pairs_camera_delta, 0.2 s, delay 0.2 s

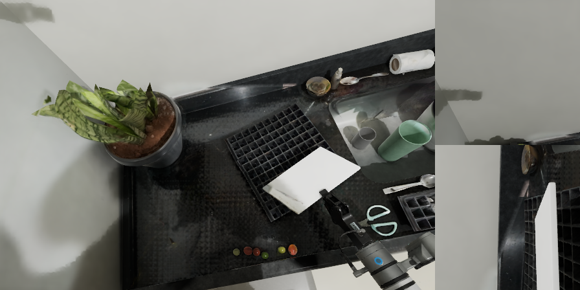R 270 125 573, -36 -67 65, 26 59 76, 7. L -297 -221 292, 9 -24 97, 99 -9 -11, 62. Camera 718, -17 -42 -89

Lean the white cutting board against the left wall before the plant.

R: position x=-35 y=+4 z=-2 rotation rx=-2.9 ry=-1.3 rz=-6.9 grip=-7
